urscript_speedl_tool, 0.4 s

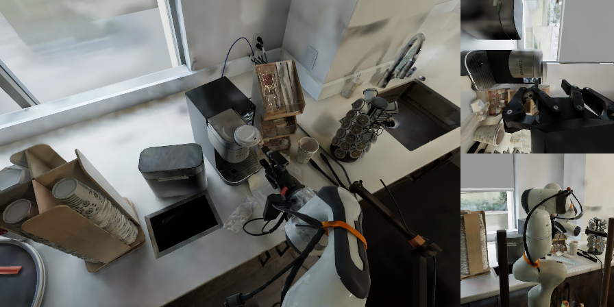R 110 615 421, -48 5 87, -2 -100 5, 64. Camera 958, 0 82 57, 100 0 0

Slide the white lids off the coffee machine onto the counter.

speedl(in_tool([0.000, -0.001, 0.050, -0.01, 0.01, 0.00]), a=5)
rq_move(128)
